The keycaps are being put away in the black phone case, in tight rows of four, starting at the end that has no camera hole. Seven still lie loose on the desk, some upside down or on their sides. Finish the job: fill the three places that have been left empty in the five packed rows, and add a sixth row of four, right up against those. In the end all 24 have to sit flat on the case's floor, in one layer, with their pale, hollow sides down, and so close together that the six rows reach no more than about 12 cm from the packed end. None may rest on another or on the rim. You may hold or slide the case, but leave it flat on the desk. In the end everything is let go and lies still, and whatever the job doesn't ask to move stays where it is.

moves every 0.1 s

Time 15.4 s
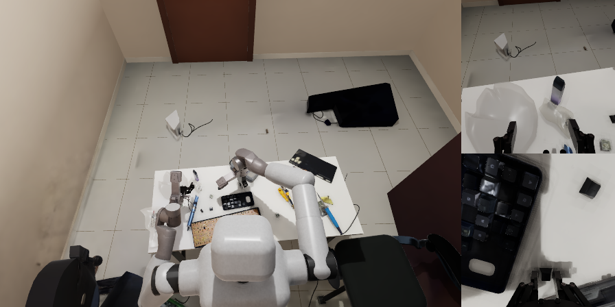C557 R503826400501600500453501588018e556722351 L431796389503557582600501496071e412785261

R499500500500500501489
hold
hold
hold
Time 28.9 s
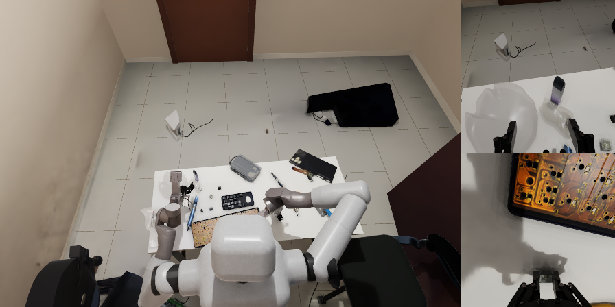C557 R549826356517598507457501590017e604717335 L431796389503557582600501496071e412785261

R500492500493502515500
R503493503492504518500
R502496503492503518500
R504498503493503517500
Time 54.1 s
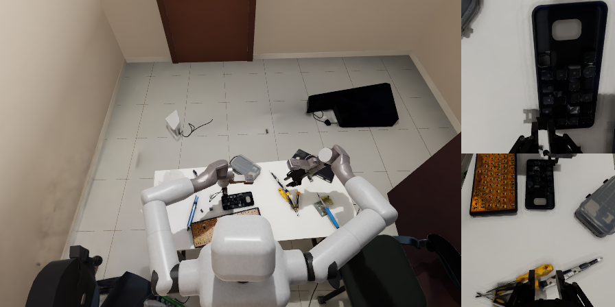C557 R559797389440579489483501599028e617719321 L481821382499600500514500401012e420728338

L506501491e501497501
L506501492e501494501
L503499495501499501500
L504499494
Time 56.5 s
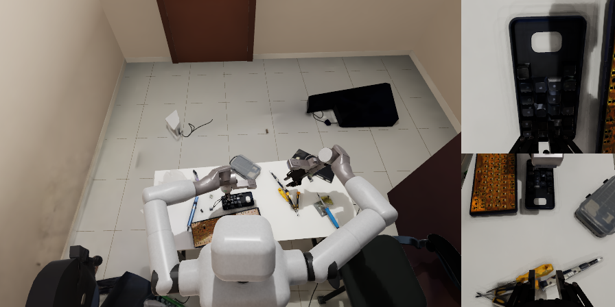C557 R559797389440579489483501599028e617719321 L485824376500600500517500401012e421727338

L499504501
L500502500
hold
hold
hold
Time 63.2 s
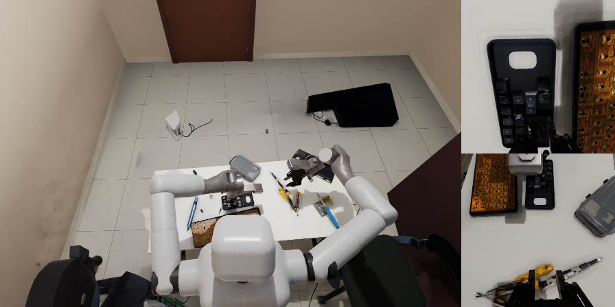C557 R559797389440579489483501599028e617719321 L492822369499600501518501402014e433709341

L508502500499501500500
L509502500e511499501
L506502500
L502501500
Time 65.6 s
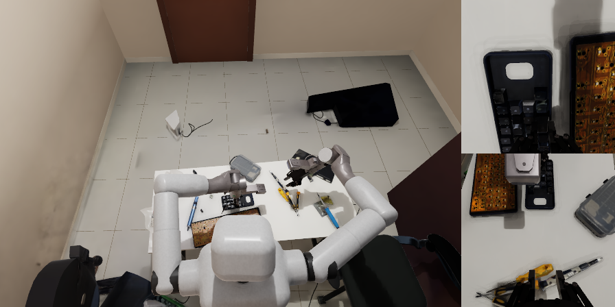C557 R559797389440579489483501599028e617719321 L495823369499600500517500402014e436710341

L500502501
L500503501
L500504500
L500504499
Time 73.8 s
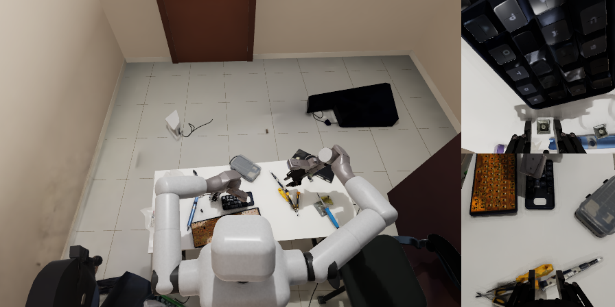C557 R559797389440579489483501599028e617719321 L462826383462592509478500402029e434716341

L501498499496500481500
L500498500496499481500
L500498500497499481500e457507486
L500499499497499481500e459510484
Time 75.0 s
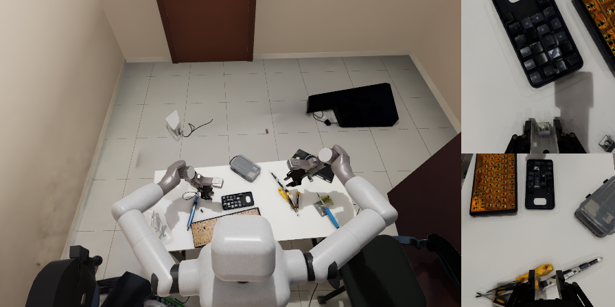C557 R559797389440579489483501599028e617719321 L463825382542590491478500402029e398727326

L497502501496499482500
L498501501496499482500
L497502501496498482500
L498502501498499490500
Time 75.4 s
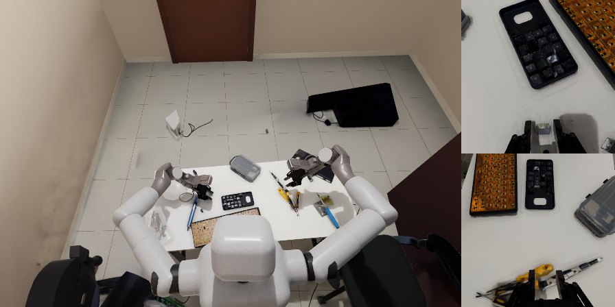C557 R559797389440579489483501599028e617719321 L462825382563577486479500402029e397734324

L498503500
L502499500
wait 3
L501500500500498500500
L501502500500495500500
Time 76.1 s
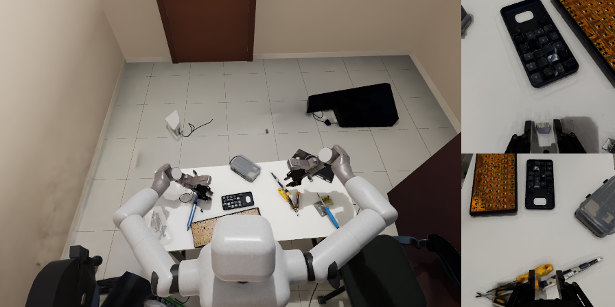C557 R559797389440579489483501599028e617719321 L462825383564576488481500402029e397735323

L500502499500496499500
hold
L500501500500499500481
L500500501500499500481
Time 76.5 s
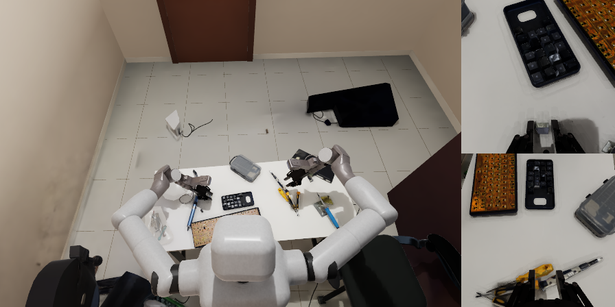C557 R559797389440579489483501599028e617719321 L462826382564576489483500402020e395735322

L500500500500499500487
L500500500500500500494
L500500500500500500494
L500500500500500500494
L500497500501500509504
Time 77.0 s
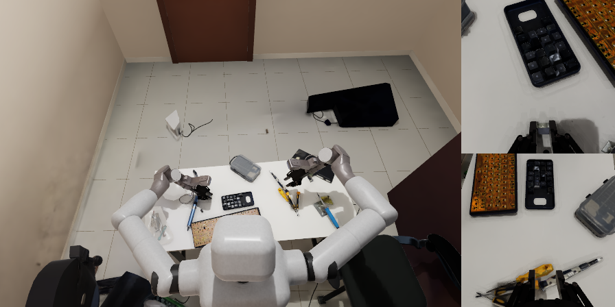C557 R559797389440579489483501599028e617719321 L462826382565576489483500401017e395735322

L499493500502501517500
L500492499503502519500
L501495500504502519500
L502498499504502519500
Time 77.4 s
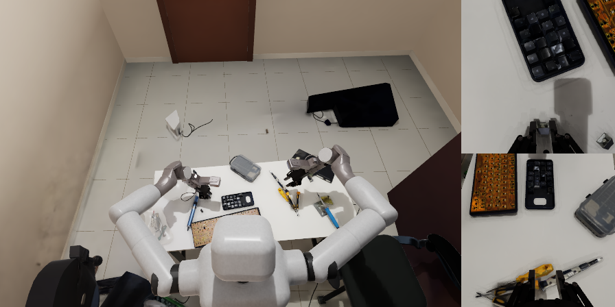C557 R559797389440579489483501599028e617719321 L461824383539592493483500401017e397726325

L502498499503502519500
L502498499503502520500
L502498500504502520500
L502499499504502519500
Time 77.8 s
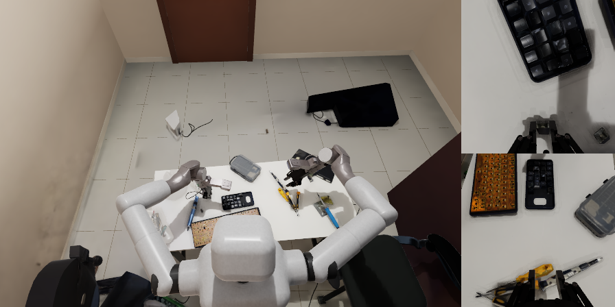C557 R559797389440579489483501599028e617719321 L461824383511599498482500402017e404720331

L501499499503502519500
L501500499503502520500
L501500500503502520500
L501500499503502520500
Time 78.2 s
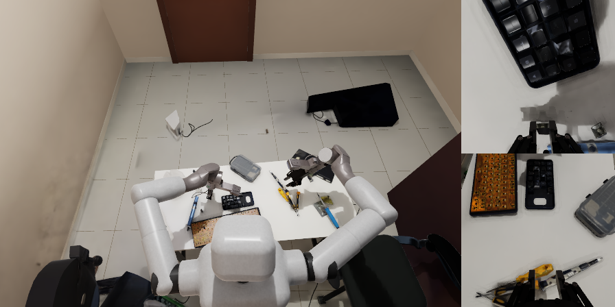C557 R559797389440579489483501599028e617719321 L461824382486599503481500402017e415716337

L500500501504501520500
L500501501504501520500
L499501500504502520500
L499503501503502516500
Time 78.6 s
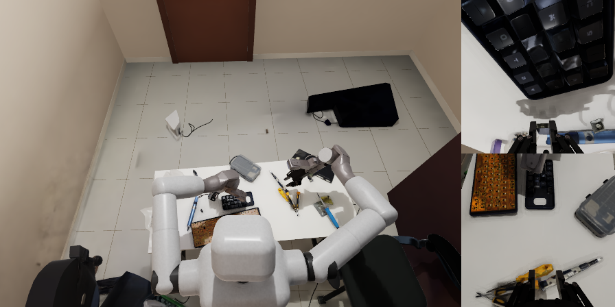C557 R559797389440579489483501599028e617719321 L460824382456590510479500402017e434716341

L500504501502501512500
L499504501501500506500
L500504500
L498502500500500501514
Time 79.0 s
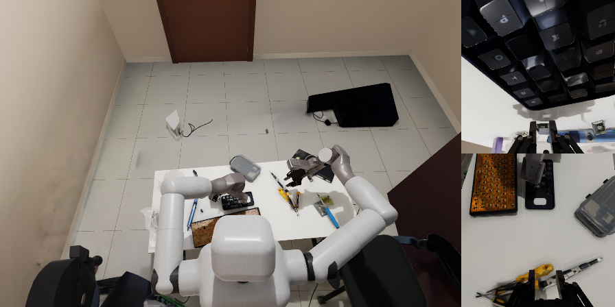C557 R559797389440579489483501599028e617719321 L461825383450586511479500402017e441717342

L499501500500500501514
L499501500500500500510
L499501500
hold
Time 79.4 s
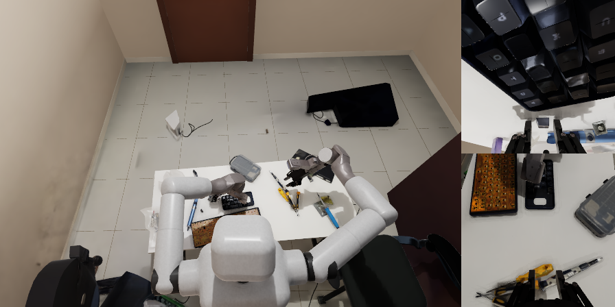C557 R559797389440579489483501599028e617719321 L460826383450586511479500402029e440717342

hold
hold
L500499500499500493500
L501498500497500485500
L500497500496499482500
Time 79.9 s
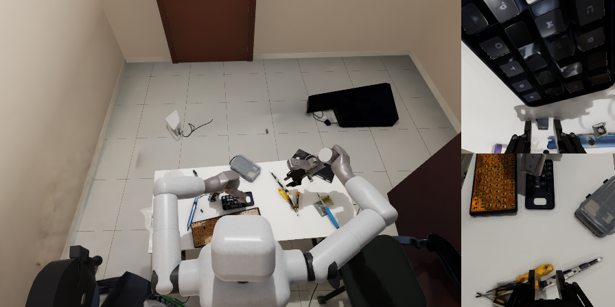C557 R559797389440579489483501599028e617719321 L460826382461592508478500402029e432717341

L500498501497499481500
L501499500497499481500
L500500499497499482500
L500500499496500482500
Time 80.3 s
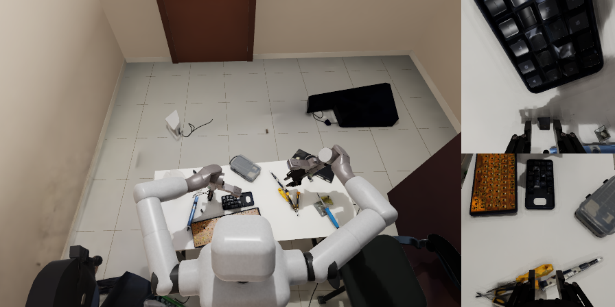C557 R559797389440579489483501599028e617719321 L461826383484599504478501402029e417717337

L500501499496500482500
L499500501498499489500
L498500500500498497500
hold
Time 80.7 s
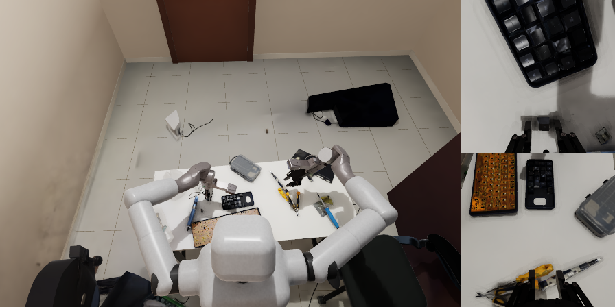C557 R559797389440579489483501599028e617719321 L461826383499600501479500402029e409719334

hold
hold
hold
L499501500500503500500
L497502500500506500500
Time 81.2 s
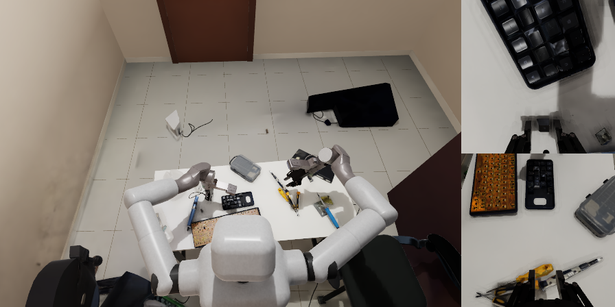C557 R559797389440579489483501599028e617719321 L461826382500600501476501403029e409719334

L496501500499504500500
L497500501
L498500502500500500480
L499500500500500500480
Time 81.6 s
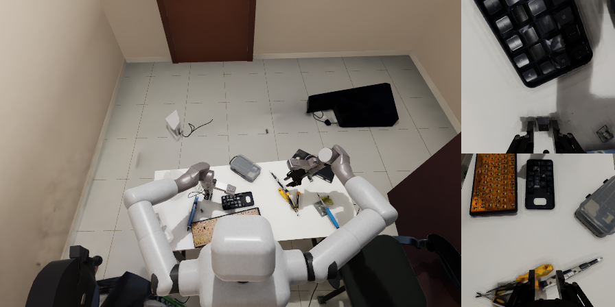C557 R559797389440579489483501599028e617719321 L460826383500600500474500403019e409718334

L499500500500500500487
hold
hold
hold
L500500500500500500505
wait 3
L500491500
L500483500
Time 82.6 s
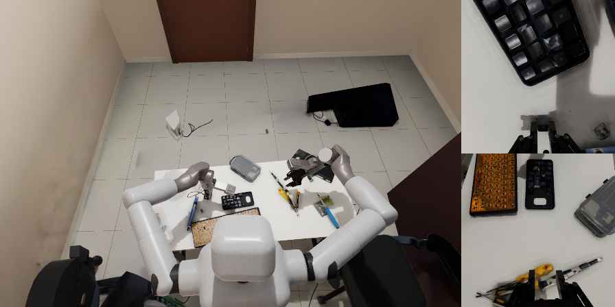C557 R559797389440579489483501599028e617719321 L460825382500600500474500403014e408718333

L512484500501495500500
L524489498501490500500
L535495495500491500500
L538498494500492500500
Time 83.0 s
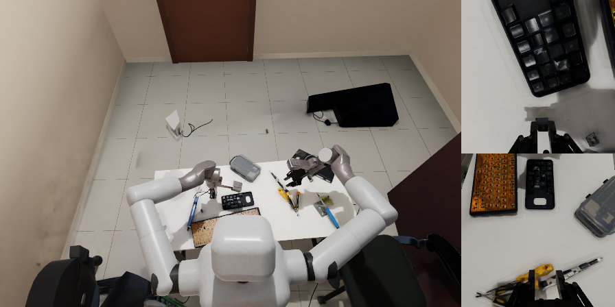C557 R559797389440579489483501599028e617719321 L469820381499600500487500401014e412717335

L537500495500493500500
L537500495500493499500
L538501495500493499500
L537501495500493499500
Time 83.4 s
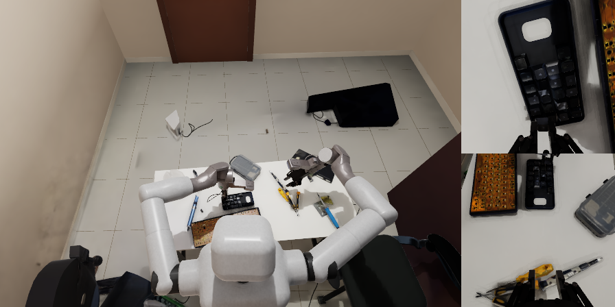C557 R559797389440579489483501599028e617719321 L483820379499600500498500400014e421721339

L535500495500493500500
L532500496500493500500
L528500496500495499500
L522501497500496499500
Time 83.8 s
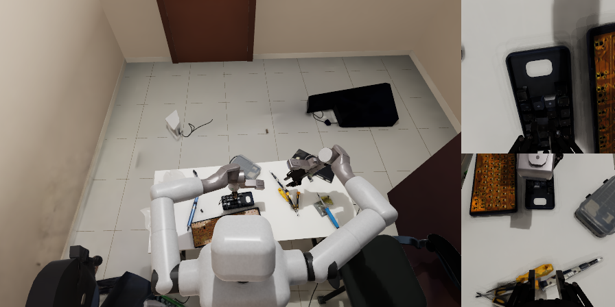C557 R559797389440579489483501599028e617719321 L495820377499600501507501400014e429726340

L515501498500497500500
L513502498499496500500
L511502498500496500500e511500502
L510503498500496499500e509499502
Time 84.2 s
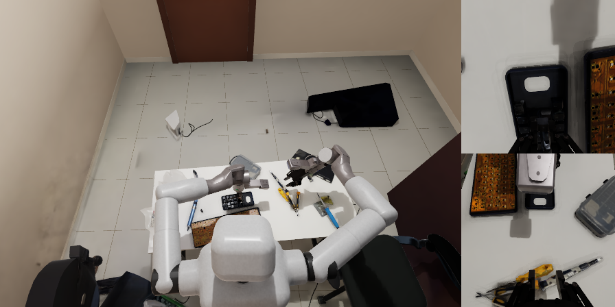C557 R559797389440579489483501599028e617719321 L500821376500600500512500401014e433727341

L507502500
L506502500500497501500
L507503499500497501500
L509503498500497500500
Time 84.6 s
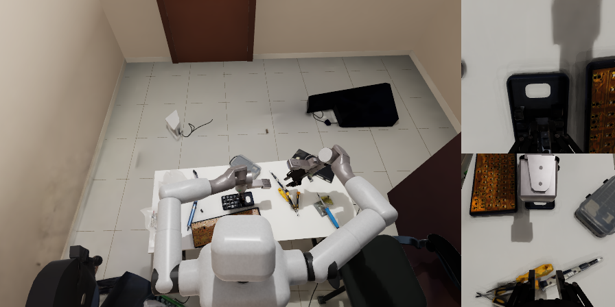C557 R559797389440579489483501599028e617719321 L502822376499600500516501401014e436728341

L506501498
L503500499
hold
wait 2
L501502500
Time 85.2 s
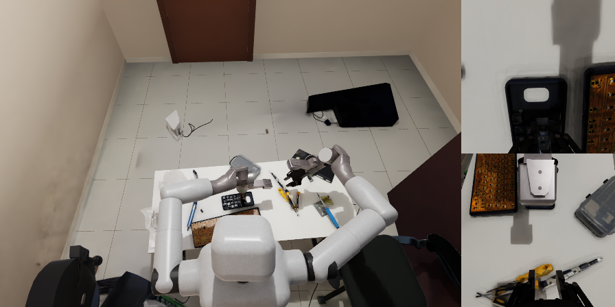C557 R559797389440579489483501599028e617719321 L504822376499600500517500401014e437729341

L501504499
L501505499
L500505499
L500505498e501494501
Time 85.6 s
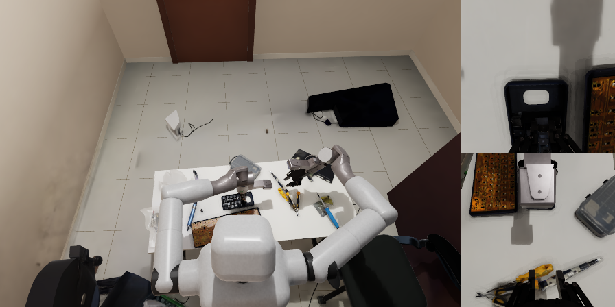C557 R559797389440579489483501599028e617719321 L504824375500600500518500402014e437729341

L499505496e501493501
L498501499
hold
hold
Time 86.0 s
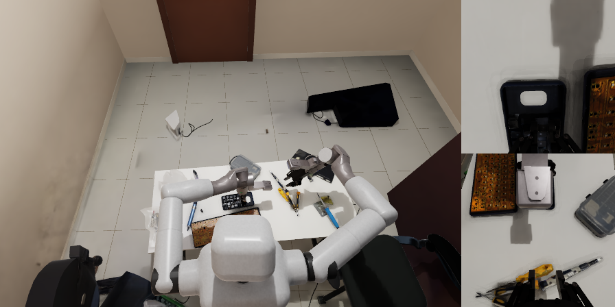C557 R559797389440579489483501599028e617719321 L504825375499600500517500402014e438728341

hold
hold
L500500500500500500514
L500499500500500500507
L500492500
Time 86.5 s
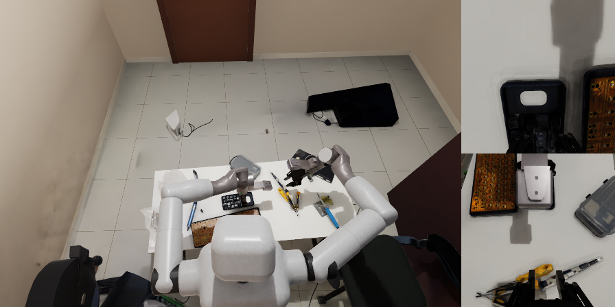C557 R559797389440579489483501599028e617719321 L504824374499600500517500401022e436727341

L500485499
L489486498502496493507e469492496
L477492495503492486507e441503488
L465497493503491487505
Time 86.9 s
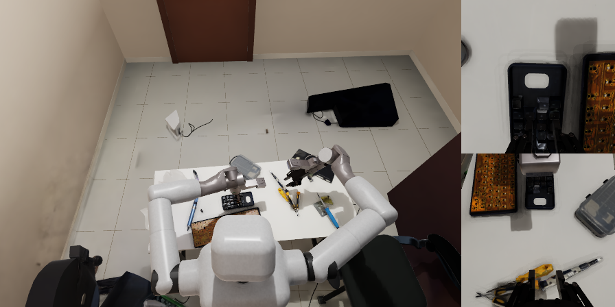C557 R559797389440579489483501599028e617719321 L499820374509600503523501403027e426726340

L465499489502492488500
L467500487502493489500
L466500488503493490500e451495471
L466500488503493489500e454491468
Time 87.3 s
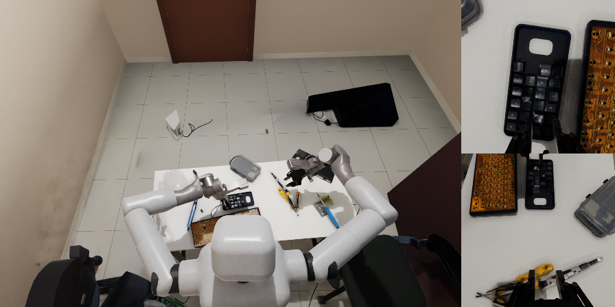C557 R559797389440579489483501599028e617719321 L486820370525596509533500406028e403729329

L463500491504494491500
L462500491504493491500
L464500489504493490500
L464501488504493491500
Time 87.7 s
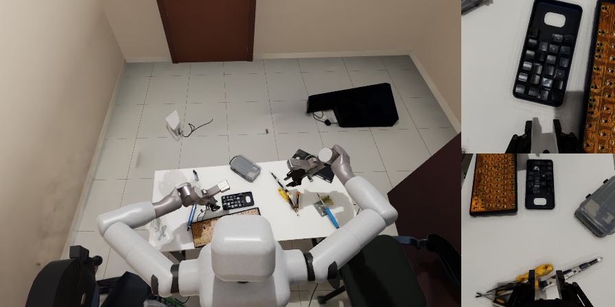C557 R559797389440579489483501599028e617719321 L470819368539590519543501410028e384727312

L465502488504493491500
L469502489503494492500
L473502490502495494500
L479501493502496495500
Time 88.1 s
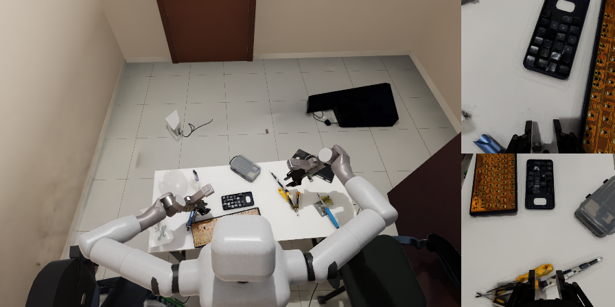C557 R559797389440579489483501599028e617719321 L459819365546584527550501413028e376726296

L485501494502497496500
L488502495502497496500
L490503495502497496500
L490504496502497496500
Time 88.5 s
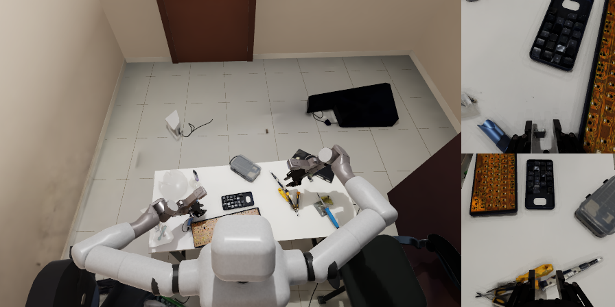C557 R559797389440579489483501599028e617719321 L454819364550581532553501415028e373726290

L492503496502497497500
L492503497502497497500
L493503497502497497500
L491503497501497497500
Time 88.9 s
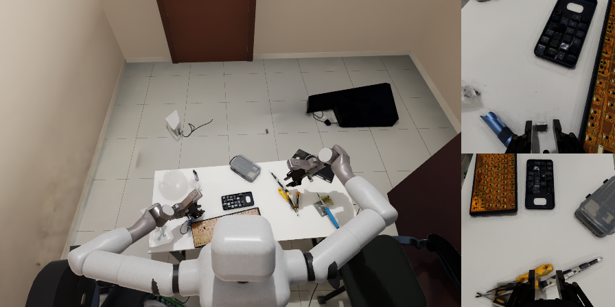C557 R559797389440579489483501599028e617719321 L452819363553577536556501417028e372726285

L493503497
L496502498
hold
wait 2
L502506500500499500500
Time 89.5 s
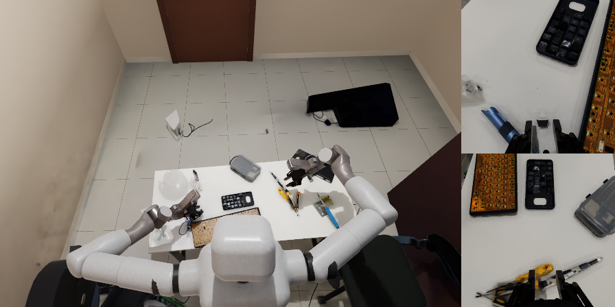C557 R559797389440579489483501599028e617719321 L450820362553576538558500418028e372726284

L504511501500497500500
L504512500
L502511500
L500508500
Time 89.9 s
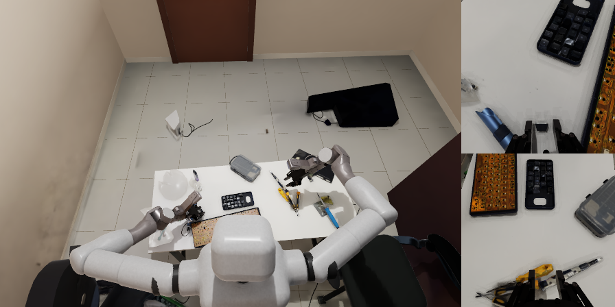C557 R559797389440579489483501599028e617719321 L451824363552576539560500420028e372727286

L499505500
L499503500500500500482
L500501501501500500482
L500501500500500500488
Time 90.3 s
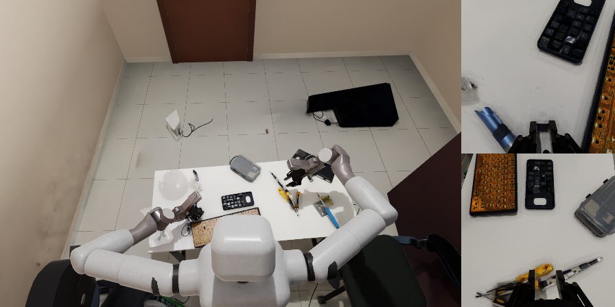C557 R559797389440579489483501599028e617719321 L451825363552576539560500420017e372728286

L500501500500500500494
L500500500500500500494
L500500500500500500494
L500495500500500500504
L500490500
L500492501496503506500
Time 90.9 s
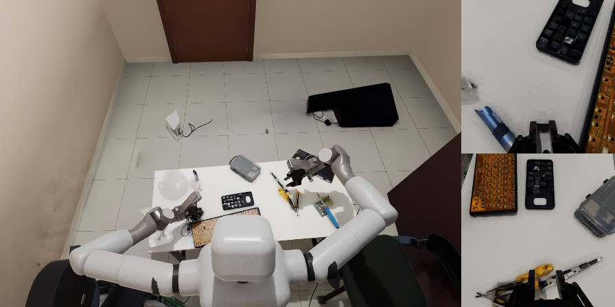C557 R559797389440579489483501599028e617719321 L451824362551578537559500419017e373727287

L500496501491505513500
L503495504491507515500
L504495504491508514500
L502497504491507515500
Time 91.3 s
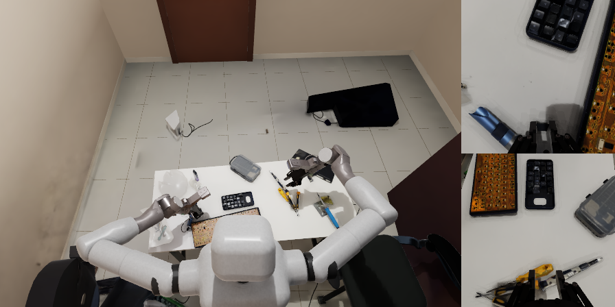C557 R559797389440579489483501599028e617719321 L450824361535592520552499414017e376726297

L501497505492507516500
L502497505492507516500
L502498504492507516500e522496538
L502498503493507516500
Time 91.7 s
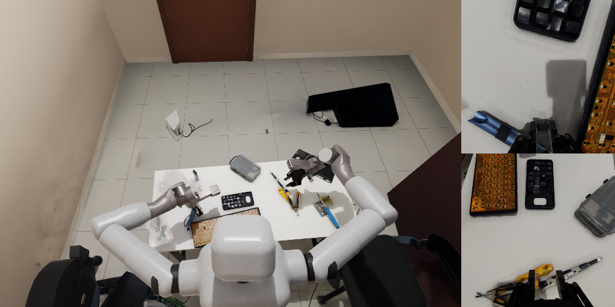C557 R559797389440579489483501599028e617719321 L450824361513599506543500410017e385723313

L502498503493507516500
L501499503493507517500
L500500504494507517500e541479540
L501500503494507517500e551467540
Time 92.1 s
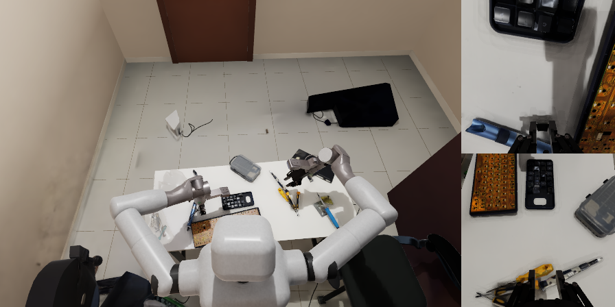C557 R559797389440579489483501599028e617719321 L451824361492600496536499407017e397720326

L497499505495507519500
L496498506496508520500
L497499504495507519500
L497501504497505514500
